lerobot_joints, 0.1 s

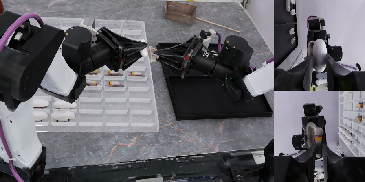R joints 27 93 26 63 -29 90, 294 -27 168, 55 83 -7, -7 -3 -100, 13. L joints -27 93 26 65 28 -89, 300 29 181, 57 -82 -2, 2 -1 100, 22. Camera -266 190 713, 61 -20 -77, -12 -98 16
{"right_j1.pos": 26.9, "right_j2.pos": 93.4, "right_j3.pos": 25.9, "right_j4.pos": 62.6, "right_j5.pos": -29.2, "right_j6.pos": 89.6, "right_grip.pos": 15, "left_j1.pos": -26.8, "left_j2.pos": 93.1, "left_j3.pos": 26.3, "left_j4.pos": 65.4, "left_j5.pos": 28.2, "left_j6.pos": -89.4, "left_grip.pos": 26}

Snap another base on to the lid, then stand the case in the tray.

{"right_j1.pos": 27.0, "right_j2.pos": 93.4, "right_j3.pos": 26.6, "right_j4.pos": 65.1, "right_j5.pos": -28.2, "right_j6.pos": 89.6, "right_grip.pos": 0, "left_j1.pos": -26.8, "left_j2.pos": 93.1, "left_j3.pos": 26.3, "left_j4.pos": 65.4, "left_j5.pos": 28.2, "left_j6.pos": -89.4, "left_grip.pos": 0}
